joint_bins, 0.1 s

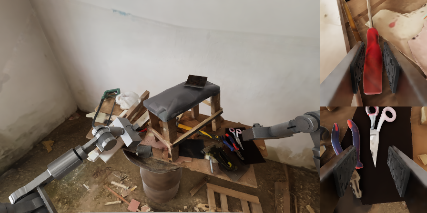R joints 134 -55 -102 -97 40 102 11, 556 -452 106, 51 4 -86, 7 -100 -1, 36. L joints -114 -87 137 -84 -13 51 10, 674 113 18, 57 -47 -67, -77 -59 -24, 21. Torso joints 387. Base. Head 0 40. Camera 57 2 732, 77 0 -64, 0 -100 0

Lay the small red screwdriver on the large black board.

128 128 128 128 128 128 128 99 128 128 128 128 128 128 128 0 128 128 128 128 128 128
